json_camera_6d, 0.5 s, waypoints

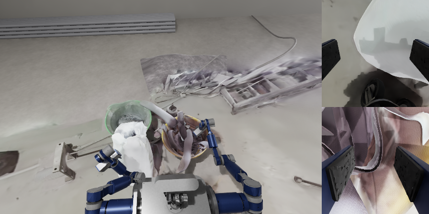R 373 254 1409, 17 42 89, 78 -61 13, 46. L -342 410 1100, 2 40 92, 72 -64 27, 86. Camera 1510, -2 -65 -76
{"right": {"position": [0.373, 0.254, 1.409], "rotation": [-0.597, -0.678, 0.429, 0.784, -0.606, 0.134], "gripper": 0.046}, "left": {"position": [-0.342, 0.410, 1.100], "rotation": [-0.698, -0.651, 0.299, 0.716, -0.643, 0.270], "gripper": 0.086}}

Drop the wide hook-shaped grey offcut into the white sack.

{"right": {"position": [0.383, 0.273, 1.469], "rotation": [-0.598, -0.686, 0.414, 0.787, -0.600, 0.143], "gripper": 0.045}, "left": {"position": [-0.342, 0.409, 1.100], "rotation": [-0.698, -0.651, 0.299, 0.716, -0.643, 0.271], "gripper": 0.086}}
